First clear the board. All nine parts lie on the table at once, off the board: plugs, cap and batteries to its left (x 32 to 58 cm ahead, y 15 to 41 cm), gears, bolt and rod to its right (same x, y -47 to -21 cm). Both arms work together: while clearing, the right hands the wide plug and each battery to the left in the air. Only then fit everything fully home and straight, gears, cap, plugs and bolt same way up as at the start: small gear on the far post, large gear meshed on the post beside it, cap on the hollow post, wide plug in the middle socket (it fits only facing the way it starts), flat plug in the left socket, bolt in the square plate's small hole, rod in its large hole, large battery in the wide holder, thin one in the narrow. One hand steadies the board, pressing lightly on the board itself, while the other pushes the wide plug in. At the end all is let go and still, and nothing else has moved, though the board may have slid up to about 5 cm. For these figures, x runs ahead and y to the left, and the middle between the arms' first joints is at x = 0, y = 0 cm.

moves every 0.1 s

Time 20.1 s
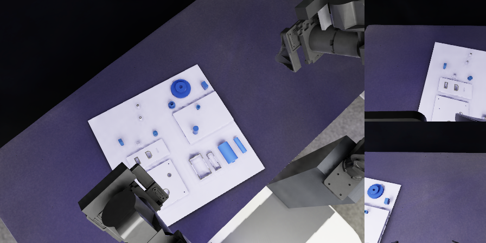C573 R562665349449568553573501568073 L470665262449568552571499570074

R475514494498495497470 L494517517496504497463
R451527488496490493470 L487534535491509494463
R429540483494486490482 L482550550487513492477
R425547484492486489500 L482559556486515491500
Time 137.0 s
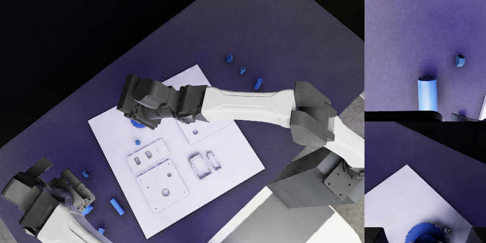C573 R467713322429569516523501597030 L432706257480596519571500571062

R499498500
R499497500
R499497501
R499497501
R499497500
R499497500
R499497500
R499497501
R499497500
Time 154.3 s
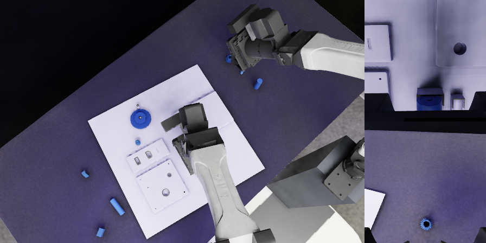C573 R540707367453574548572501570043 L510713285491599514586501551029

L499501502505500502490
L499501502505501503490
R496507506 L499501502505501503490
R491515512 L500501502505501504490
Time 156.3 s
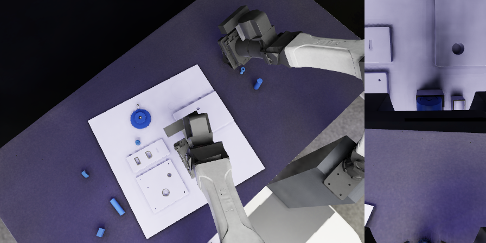C573 R535716373453573549572500570043 L510714285488596523586499550029

R501502498 L500505500
R501502498 L500505500
R501502498 L500505500
R501502498 L500505500
R501502498 L500505500
R501502498 L500504500
R501502498 L500505500
R501502498 L500505500
R501502498 L500505500
R501502498 L500505500
L500505500
L500505500
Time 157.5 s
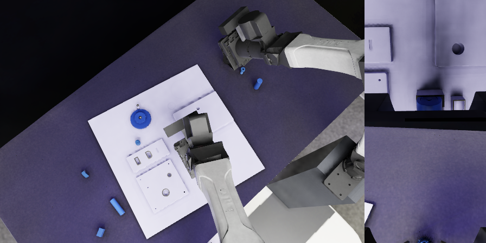C573 R536716373453574548572500570043 L510714285488596523586499550029

L500504500
L500505500
R500499500500500500460 L500505500
R500499500500500500460 L500504500
R500499500500500500471 L500505500
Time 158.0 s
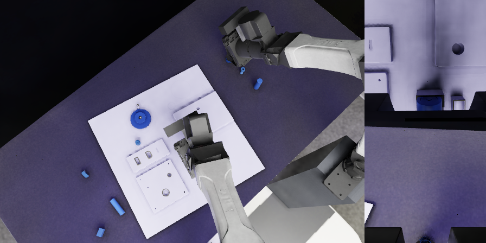C573 R536716373453574548572500570013 L510714285488596523586499550029

R499499500500500500488 L500505500
R499499500500500500488 L500505500
R500499500500500500488 L500505500
L500505500
L500505500
L500505500
L500504500
L500504500
L500505500
L500505500
L500505500
R499480500 L500505500499500501520
R499461499 L500505500499500501520
R481452490501491503490 L500505500499500501519
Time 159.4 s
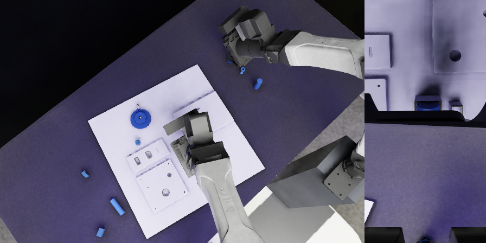C573 R536715372455576546572500570013 L509714289485595529586498551048

R463446482505483507490 L503506491496501500500
R441456469507471511490 L506498481491501498500
R426471456507462512490 L507488478490501498500
R419482451507463511490 L507478479490501497500
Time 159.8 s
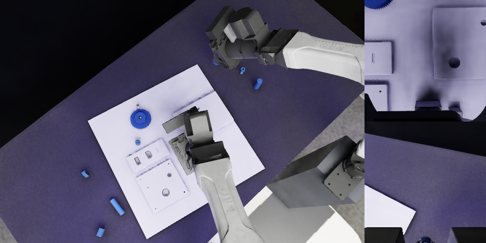C573 R521705362439571536551501586013 L509713290484594529586499551049

R416485455507466512490 L506469482492501498500
R414488459506478510490 L506464483494501498500
R416490460504488507490 L507462481493501498500
R418489461502495506490 L489469469492496497500
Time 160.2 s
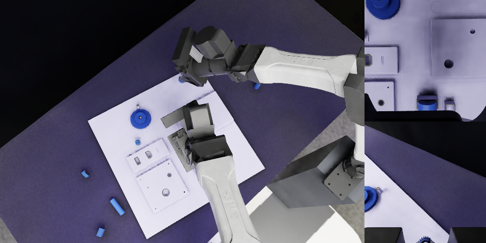C573 R494703347427565521527500596013 L508703291484594530586499551049

R422489462501500504490 L471477459492491497500
R428494463500503502490 L451488445491486496500
R432500465499505500490 L440496439490483495500
R458514478498506498490 L441502438491489495494
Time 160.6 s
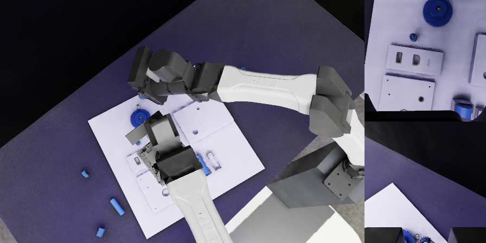C573 R467699332422559519523500597013 L488699280477594525575500567047

R483526491498506496490 L446506440491496494494
R503531500498505495490 L449506443492503494500
R506526511499506496490 L450505448494506494500
R505521510499505498490 L452509453495508493500
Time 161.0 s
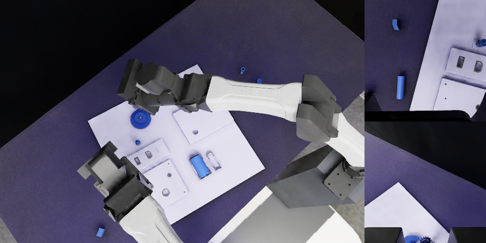C573 R465704329424562520525500597013 L465700263475595520569503572043

R502517508500504499490 L453512459496509493500
R501514506 L474522474497509493500
R499511506 L494530487498509493500
R498509505 L510524498499508493500
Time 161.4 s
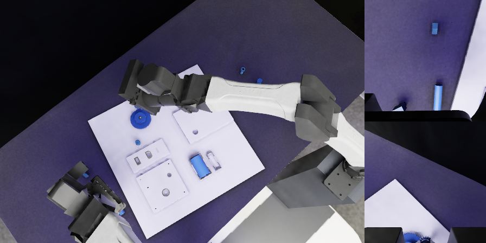C573 R466706329425563520526500596013 L452705254475595518570505571043

R498509505 L517518501499507492500
R499509505 L516510500499505493500
R498509505 L516507499499504493500
R499509504 L517507498498504492500
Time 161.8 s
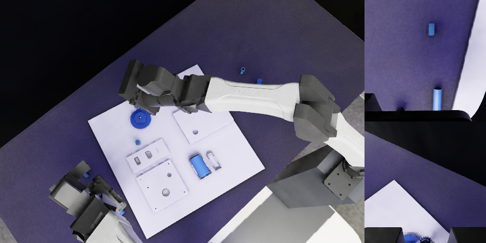C573 R466707330425563521527500596013 L451707255475595520572504569043

R500506503 L518507497498504492500
R501502503 L517507496497503492500
R500499502 L515506495497502493500
R499497501 L511504495497501495500
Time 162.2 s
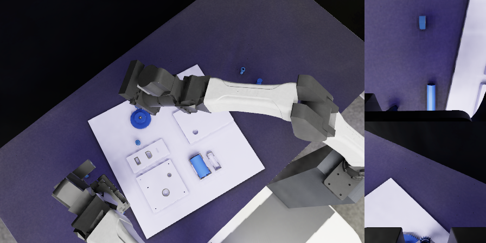C573 R466709331425563522528500596013 L455708255481596519574501567043

R499497500 L506502496498500497500
R500498499 L502500498
R500498499
R500498499 L498499501
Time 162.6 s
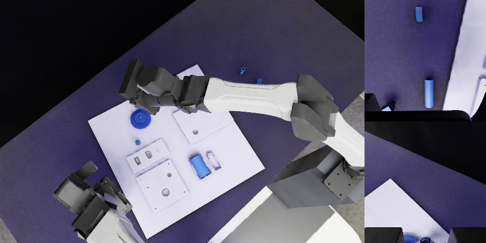C573 R466709331425563522528500596013 L456709254483597518574500567043

L497499501
L497499501
L497499501
L497499501
L497498501
L497498501
L497498501
L498498501
L498499501
L498499501
L498499501
L498499501
R500502500 L498499501
R501505500499499499490 L498499501
R501508500 L498499501
R502511500499500498490
R502511501
R502511501
R502511501
R502511501
R502511501
R502511500
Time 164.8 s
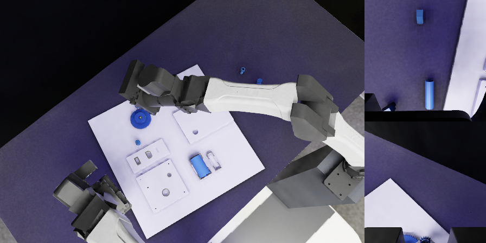C573 R466709331426563522528500596013 L456709255483597519574500567043

R501510501
R500507501
R499503501500500500490
R498503501
R498503501
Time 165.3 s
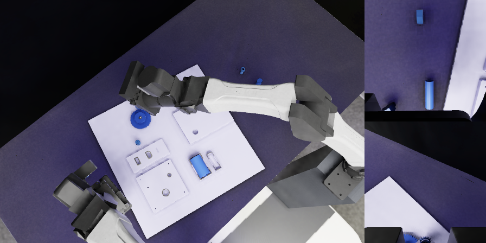C573 R466711331426563522529500596013 L456709255483597519574500567043

R497503502500500501490
R498503501
R499501501
hold
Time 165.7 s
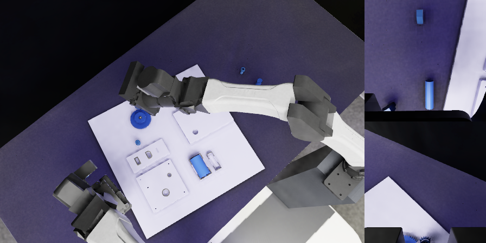C573 R465712331426563522529500596013 L456709255483597519574500567043

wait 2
R499502501
R499504501
R499505501
R499506501
R500506500
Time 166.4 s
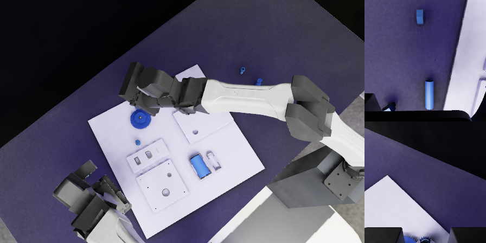C573 R465713331426563522529500596013 L456709255483597519574500567043

R500506500500500500490
R500507500500500498490
R500509500499500497490
R500507500499500496490
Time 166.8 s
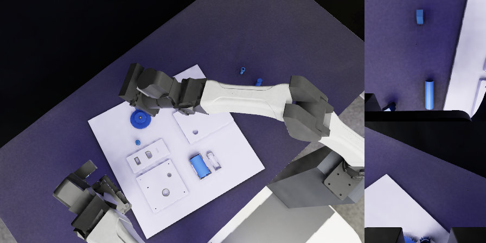C573 R465715331426564522529500596013 L456709255483597519574500567043

R500506500499500495490
R501504500499500495490 L498510503
R501504501499500495490 L496519507500501500500
R501505500499500495490 L495525509
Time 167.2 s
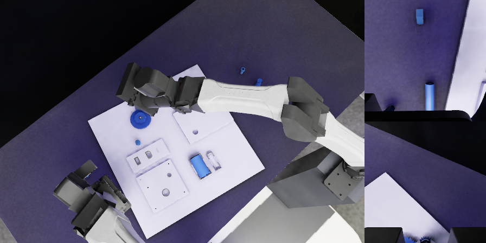C573 R465715331429567521529500596013 L455712256484597518574500567043

R501505500498500495490 L495526510
R501504500499500495490 L497522508
R501502500499500495490 L498519505
R501501500499500496490 L500515502
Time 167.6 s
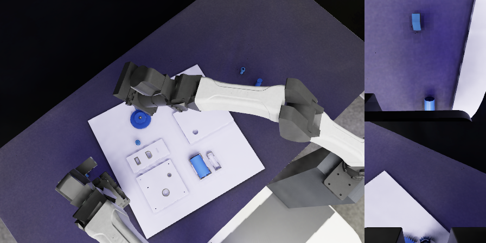C573 R465715331431570520529500596013 L453717258483597519575500566043

R501499500 L502512500
L504509499
L505507498
L505507498
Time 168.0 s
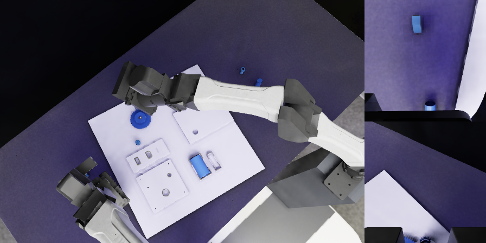C573 R465715331432571520529500596013 L452718259482596519575501566043

L505506497
L506506497
L505505498
L503503499
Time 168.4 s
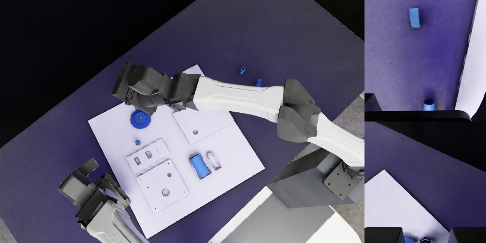C573 R465715331433571520529500596013 L453720258483597519575500566043

hold
hold
hold
R500499501500500500514 L501501499500501500460
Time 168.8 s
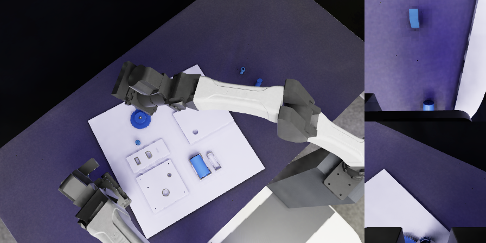C573 R465715331433571520529500596013 L454720258483597519575500566036

R500499501500500500514 L501501500500501500460
R500499501500500500513 L500500500500501500471
L501500499500501500489
R499488500 L501500499500501500489
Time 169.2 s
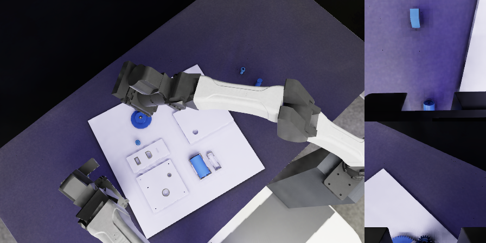C573 R465715331433572520529500596026 L453720258482597519575501566012

R499478500 L501500499500501500489
R499468500 L501482499
R500463500 L501464499
R506444506502501505500 L508447502
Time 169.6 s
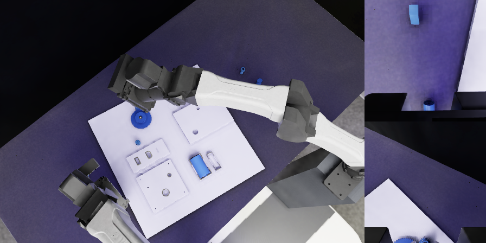C573 R464705332431570520529500596026 L454718257484597517575500566012

R513430513503503508500 L511433507500502501490
R532438527502506507515 L534440517498507499490
R543437540503509507515 L556456523494511496490
R551444546503511508508 L575477525490514493490
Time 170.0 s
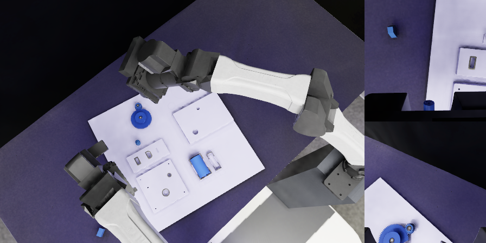C573 R475695340434571525535500594042 L464704266487598518582501558012

R549451547504512510500 L581488523488513491490
R553465538504511509500 L576488522492506495490
R554472530504510508500 L570488523496500498490
R556475524505510508500 L567488525499496500490
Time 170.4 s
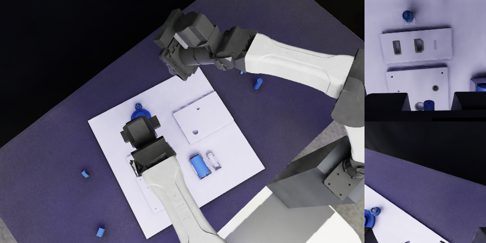C573 R496692353438571533548500588041 L491704276496599510589499545012

R557476522505510509500 L568488526500494501490
R560479519506510509500 L568488527501492501490
R562482517506510509500 L568488528501492501490
R563489511506510508500 L552501525501491501490
